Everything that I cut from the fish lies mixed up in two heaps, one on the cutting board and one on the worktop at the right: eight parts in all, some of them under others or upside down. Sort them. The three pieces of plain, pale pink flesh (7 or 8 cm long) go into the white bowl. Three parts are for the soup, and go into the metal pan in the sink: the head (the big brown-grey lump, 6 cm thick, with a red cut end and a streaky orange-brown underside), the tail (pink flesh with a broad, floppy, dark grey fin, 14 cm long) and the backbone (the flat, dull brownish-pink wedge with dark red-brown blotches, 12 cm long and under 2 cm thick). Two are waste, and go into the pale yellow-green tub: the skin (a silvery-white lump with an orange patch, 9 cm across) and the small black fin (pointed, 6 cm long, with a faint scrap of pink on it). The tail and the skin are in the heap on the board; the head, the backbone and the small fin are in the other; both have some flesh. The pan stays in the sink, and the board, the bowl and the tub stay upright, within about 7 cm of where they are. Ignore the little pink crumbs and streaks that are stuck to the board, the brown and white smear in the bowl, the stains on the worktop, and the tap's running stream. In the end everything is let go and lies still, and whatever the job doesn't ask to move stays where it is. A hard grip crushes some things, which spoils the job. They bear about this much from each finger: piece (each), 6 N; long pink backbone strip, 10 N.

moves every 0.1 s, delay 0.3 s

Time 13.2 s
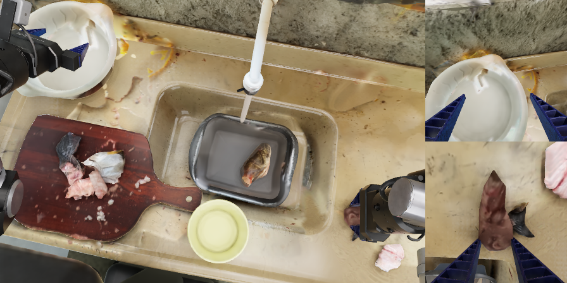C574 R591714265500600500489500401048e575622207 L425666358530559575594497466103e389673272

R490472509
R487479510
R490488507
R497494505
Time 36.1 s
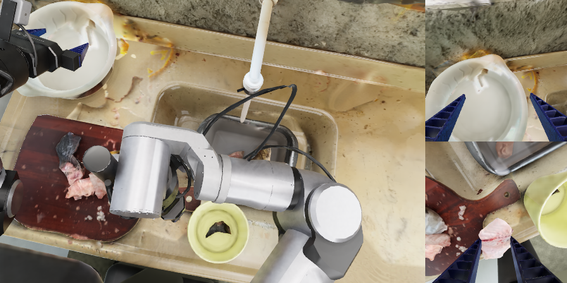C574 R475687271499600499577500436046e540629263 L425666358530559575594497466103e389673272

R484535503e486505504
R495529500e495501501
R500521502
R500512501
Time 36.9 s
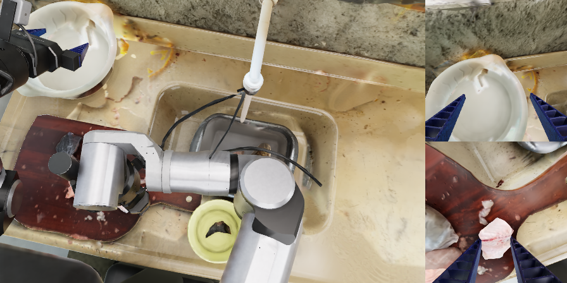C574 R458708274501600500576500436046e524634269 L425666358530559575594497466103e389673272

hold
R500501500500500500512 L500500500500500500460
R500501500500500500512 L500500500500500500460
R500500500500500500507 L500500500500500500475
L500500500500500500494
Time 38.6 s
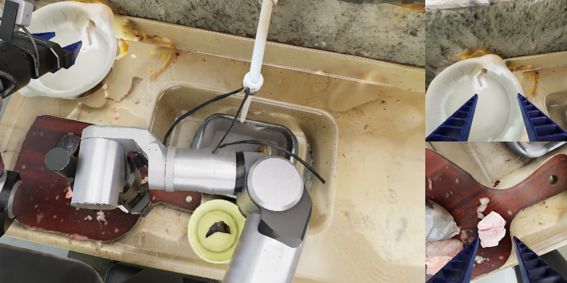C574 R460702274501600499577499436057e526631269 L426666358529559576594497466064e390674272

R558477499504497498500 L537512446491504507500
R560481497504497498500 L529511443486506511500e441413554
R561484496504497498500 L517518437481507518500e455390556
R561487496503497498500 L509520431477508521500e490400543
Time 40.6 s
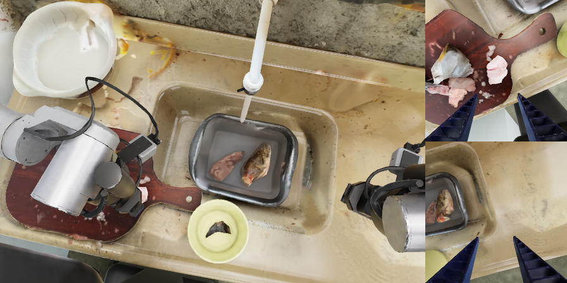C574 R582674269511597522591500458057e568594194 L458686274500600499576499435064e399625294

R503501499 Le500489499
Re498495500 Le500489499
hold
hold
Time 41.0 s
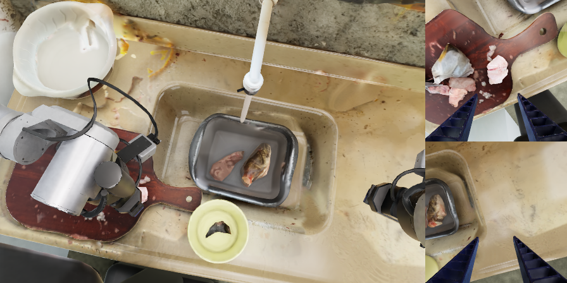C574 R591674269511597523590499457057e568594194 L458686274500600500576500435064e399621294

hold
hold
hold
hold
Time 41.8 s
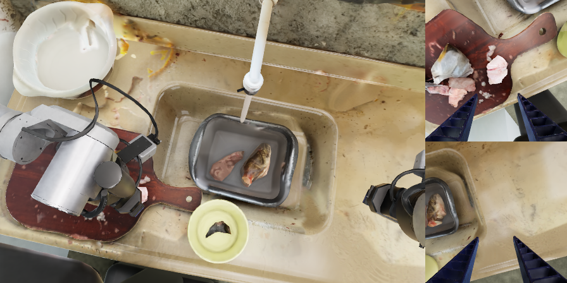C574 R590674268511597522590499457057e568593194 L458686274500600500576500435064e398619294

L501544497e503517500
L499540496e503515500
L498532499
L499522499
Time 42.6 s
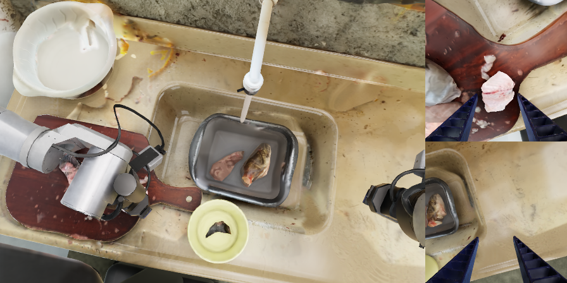C574 R590674268511597523590499457057e568593194 L458708274500600500576500435064e398629294

hold
L501500500500500500480
L501500500500500500480
L501500500500500500489
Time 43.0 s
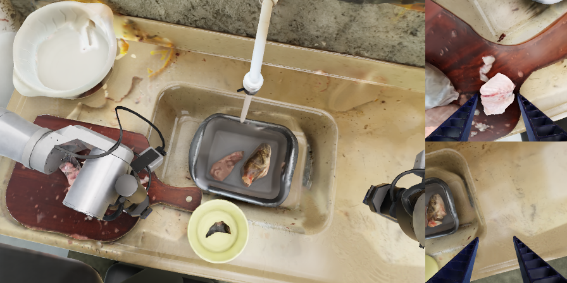C574 R590674268511597523590499457057e568593194 L458709274500600500576500435064e399629294

hold
hold
hold
hold
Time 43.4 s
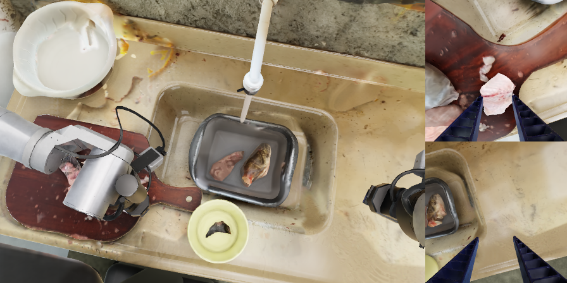C574 R590674268511597523590499457057e568593194 L458709274500600500576500435045e399629294

L500493500
L500487500
L498476504
L496470507
L496473512
L494480515
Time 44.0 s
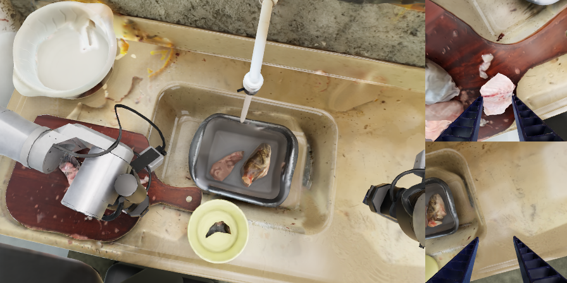C574 R590674268511597523590499457057e568593194 L458705274500600499576499435045e399628294

L496490510
L499497504
L499499500
hold
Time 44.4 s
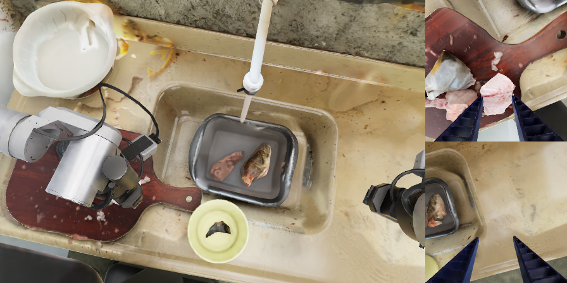C574 R590674268511597523590499457057e568593194 L456696278500600500576500435045e396622294

L498490503
L497482505
L490477523503499500500
L482475538504499501500
L476476549505499501500e476477495
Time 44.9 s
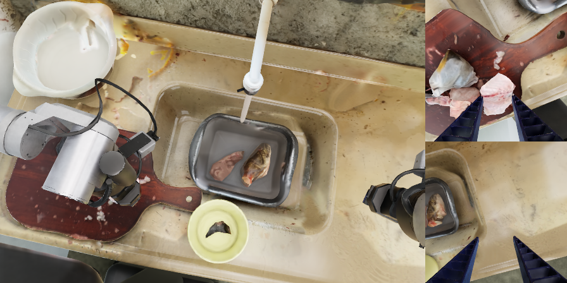C574 R590674268511597523590499457057e568593194 L456693278500600499576500435045e394620294

L473479553505499501500e476478494
L471482556506498502500
L471483556506498502500
L471485557507499502500
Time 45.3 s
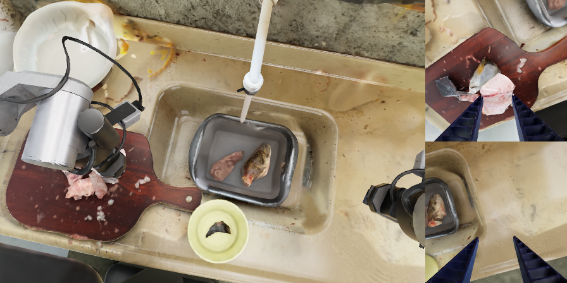C574 R590674268511597523590499457057e568593194 L448684295499600505576504435045e387613293

L470488558508499502500
L470494557507498502500
L470498558507498502500
L469508557507498502500
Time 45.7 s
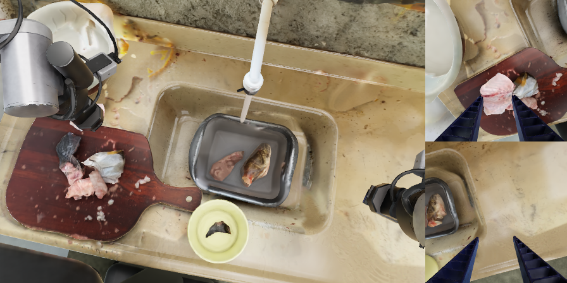C574 R590674268511597523590499457057e568593194 L436677318496599515575513435045e380610291

L469515556507498501500
L471526551506499501500
L473533548505499502500
L478542538504499502500
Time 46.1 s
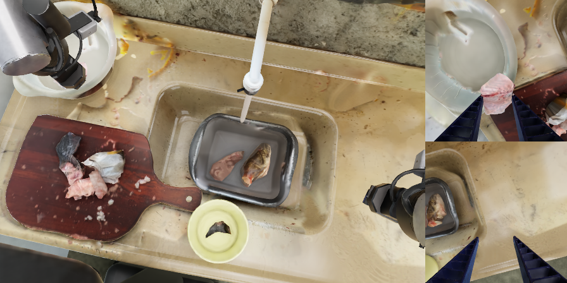C574 R590674268511597523590499457057e568593194 L424678343494596526575522438045e379611290

L482546531504498501500
L489545517
L493541508
L497531503
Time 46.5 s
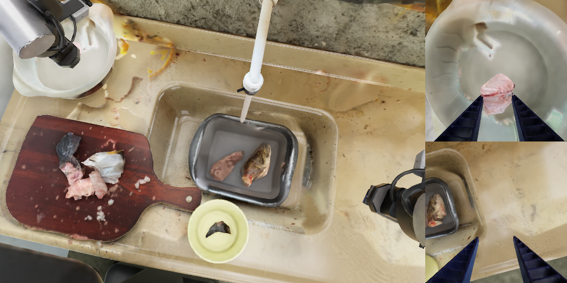C574 R590674268511597523590499457057e568593194 L415692362492594533575528440045e380619292

L498524500
L499515500
L499509500
L500503501
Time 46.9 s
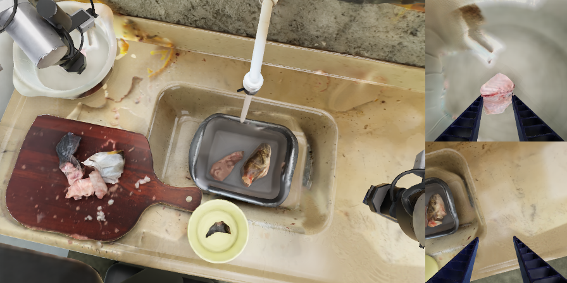C574 R590674268511597523590499457057e568593194 L413707365491594534575529441045e383626292

hold
hold
hold
L499501500501500500512
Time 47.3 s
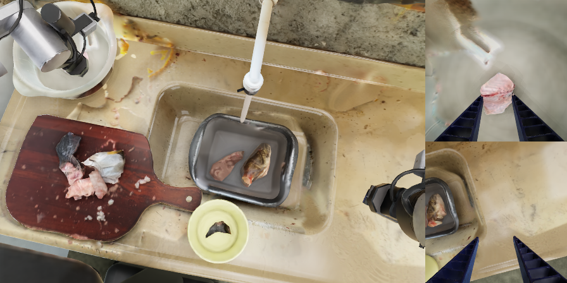C574 R590674268511597523590499457057e568593194 L413710365491594534575529441045e383628293

L500501500501500500512
L499500500500500501507
hold
hold
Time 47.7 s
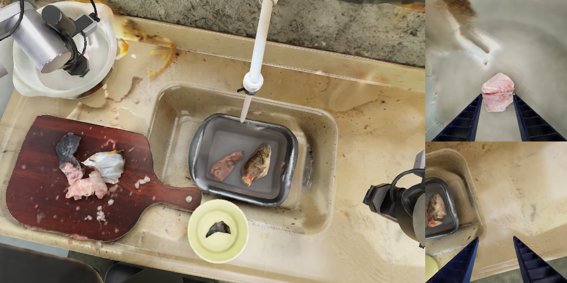C574 R590674268511597523590499457057e568593194 L413710365491593534575529441053e383628292

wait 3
L501490497
L502481493
L504464487
L506452480500501499500
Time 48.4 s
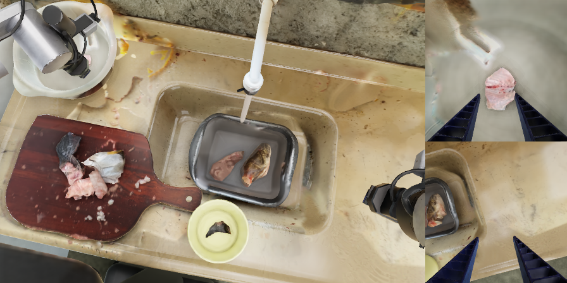C574 R590674268511597523590499457057e568593194 L413709365490593534575530441056e383627292

L510447472497506500500
L511449463495509501500
L512456455494511502500
L512464449492512502500e488485493
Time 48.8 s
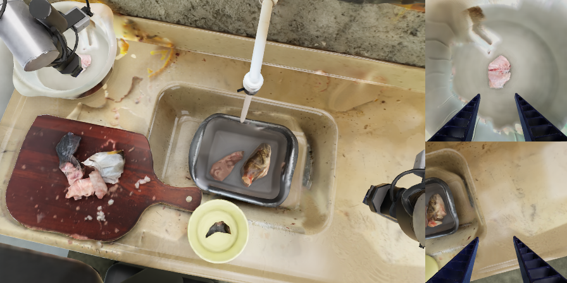C574 R590674268511597523590499457057e568593194 L414694358490594533574529440056e377619291

L513477442491514502500e488490493
L513486439491515501500
L511494437491516501500
L511498438491516501500
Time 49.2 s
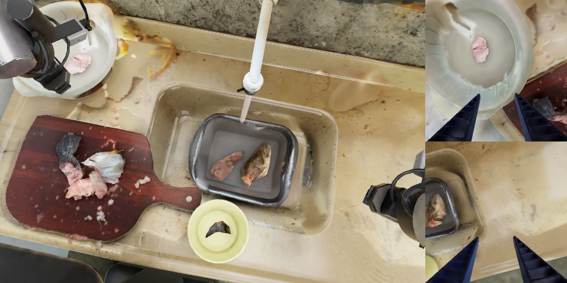C574 R590674268511597523590499457057e568593194 L418678337492597524563524426056e372611288

L511504437491515500500
L511508438491514500500
L509512443492512500500
L510514448494511499500e502497500
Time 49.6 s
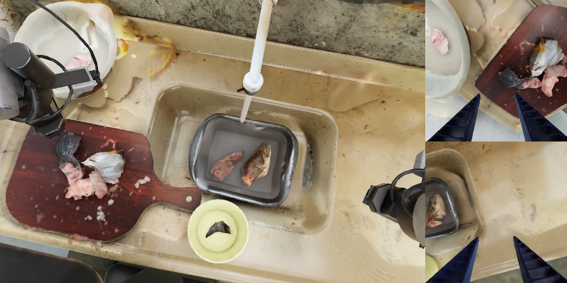C574 R590674268511597523590499457057e568593194 L423676311494599512544513411056e368608286

L508515457495509499500e503497501
L505514465497506500500
L504510475498504500500
L503508482498503500500
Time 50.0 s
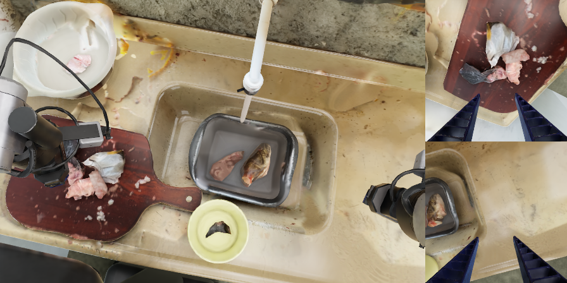C574 R590674268511597523590499457057e568593194 L427681288496600502529503404056e368608286

L502505491
L501502496
hold
hold
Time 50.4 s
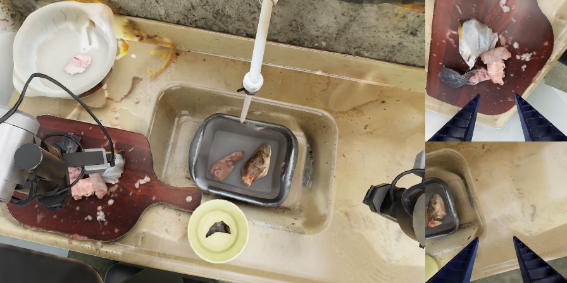C574 R590674268511597523590499457057e568593194 L428684279496600500525501403056e370609287

L502511500502502499500
L503523500504504499500
L502536499506508499500
L502544500508510499500
L499540498504506500500
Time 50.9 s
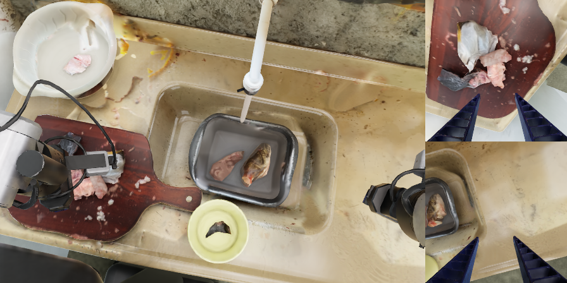C574 R590674268511597523590499457057e568593194 L428686279497600502523502403056e370609287

L498533497
L499522500
L499514500
L500506500
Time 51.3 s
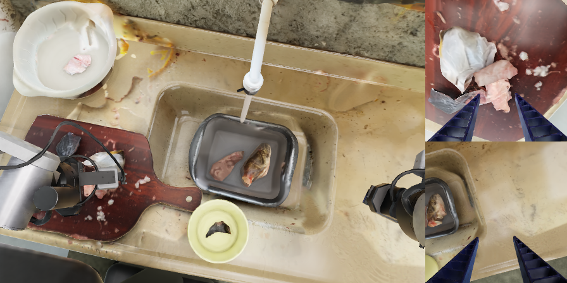C574 R590674268511597523590499457057e568593194 L429703280499599512513512402056e372618289

L500502499
hold
hold
L501501500500500500495
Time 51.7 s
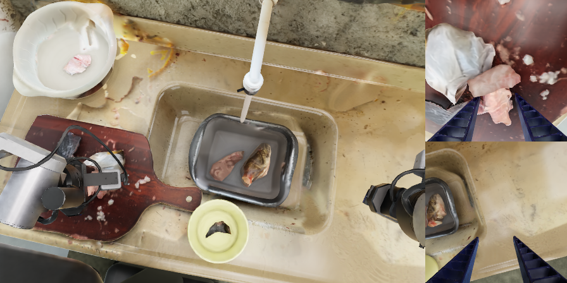C574 R590674268511597523590499457057e568593194 L429708280499599511513511402056e373622290

L501501500500500500495
L500500500500500500495
L500500500500500500495
L500500500500500500495
L500500500500500500495
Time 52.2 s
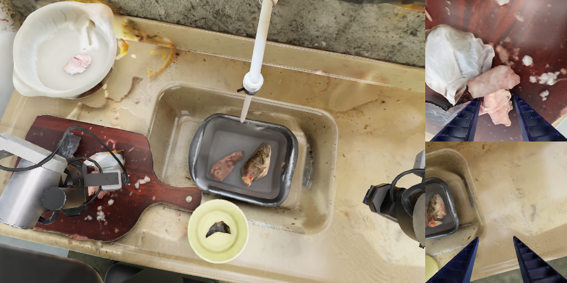C574 R590674268511597523590499457057e568593194 L429708280499599511513511401052e373622290

L500500500500500500495
L500500500500500500495
L500500500500500500495
L500500500500500500495
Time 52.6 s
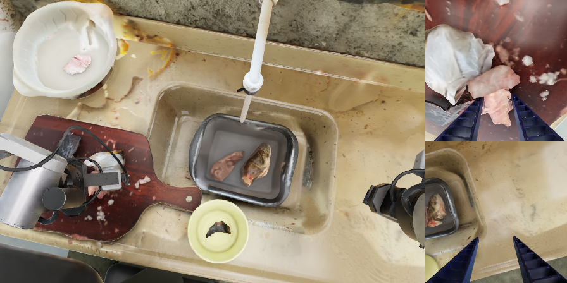C574 R590674268511597523590499457057e568593194 L429708280499599511513511401045e373622290

L500500500500500500495
L500500500500500500495
hold
hold
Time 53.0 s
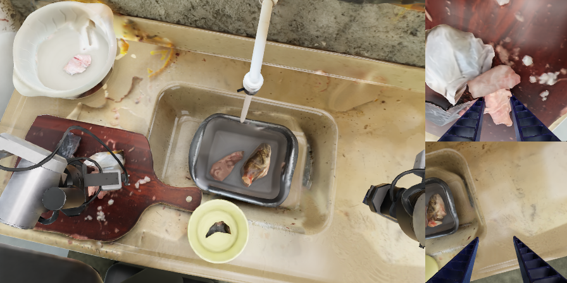C574 R590674268511597523590499457057e568593194 L429708280499599511513511401039e373622290

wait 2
L496496496
L491492492
L490481497
L491473503
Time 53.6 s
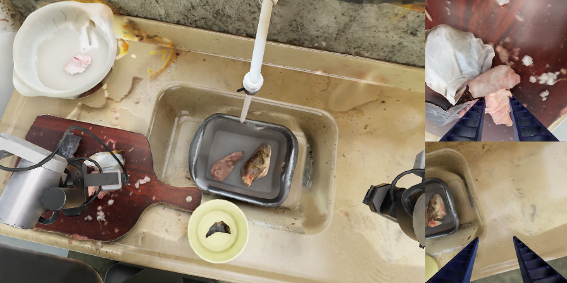C574 R590674268511597523590499457057e568593194 L429708280499599511513511401037e372621289

L495470511
L497472513
L500483510
L500494504
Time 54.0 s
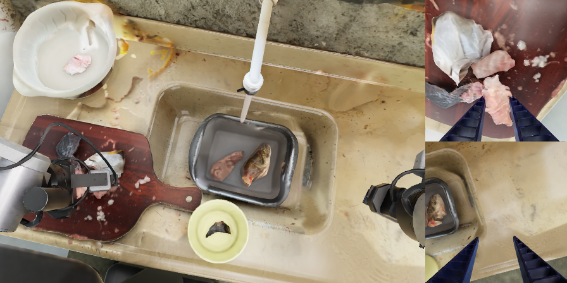C574 R590674268511597523590499457057e568593194 L425700279499599510513510401037e368616287

hold
hold
L501496510500499500500
L502492518501497500500
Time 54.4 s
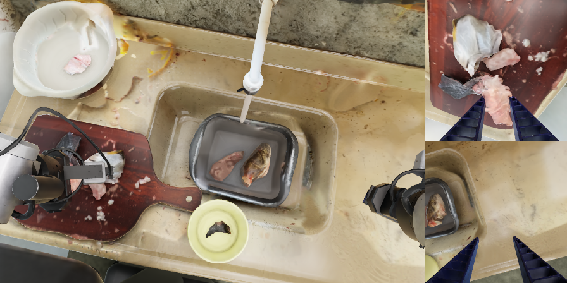C574 R590674268511597523590499457057e568593194 L425695281499599511513511401037e366612286

L505485536503493499500
L508480547503492499500
L509476556504488498500
L510476558505487497500
L509476560505485496500
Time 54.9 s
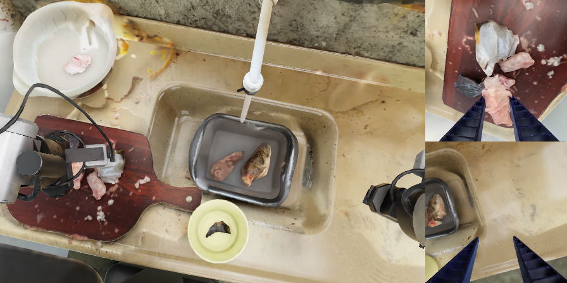C574 R590674268511597523590499457057e568593194 L426691291499599512519512403037e367611286

L509477560505484496500
L506481562506484496500
L503485563506484495500
L496495563505484495500
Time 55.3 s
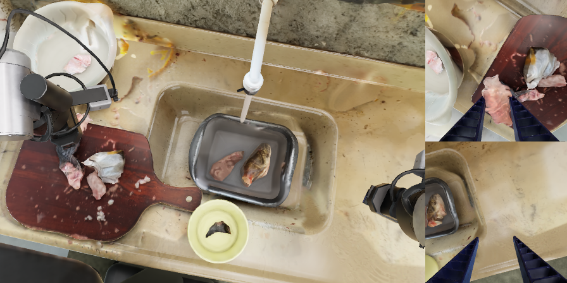C574 R590674268511597523590499457057e568593194 L430681315500598518538517409037e371609287

L491503563505484495500e515515508
L484517558504485495500e510522507
L481527552504486494500
L481538541503488496500
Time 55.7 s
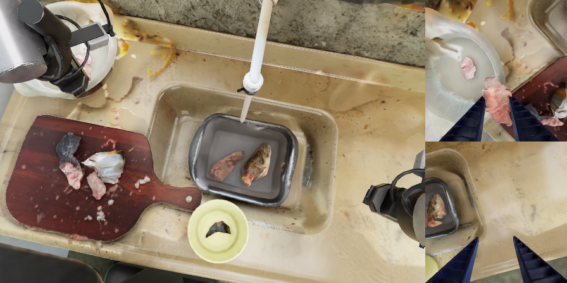C574 R590674268511597523590499457057e568593194 L430677342502596527559521422037e377610290

L484544532502490497500
L490544518501494498500
L493539509501496499500
L498532503
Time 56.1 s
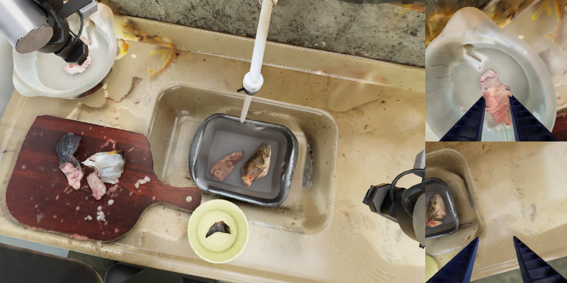C574 R590674268511597523590499457057e568593194 L424689362503594533573520435037e381619292

L499525500
L500515500
L500509500
L500504500
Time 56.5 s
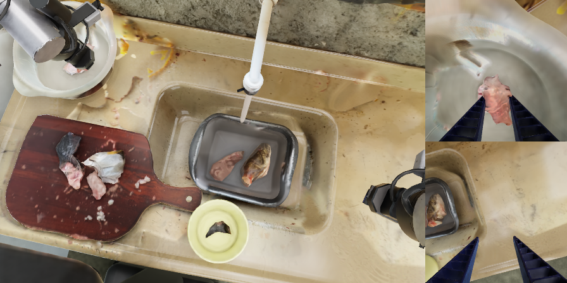C574 R590674268511597523590499457057e568593194 L422703366503594534577520439037e383626293

hold
hold
hold
hold
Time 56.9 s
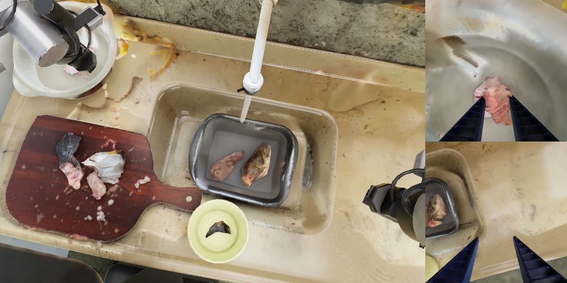C574 R590674268511597523590499457057e568593194 L422706366503594534577520439037e383628292

L500500500500500500512
L500500500500500500512
L500500500500500500507
hold
hold
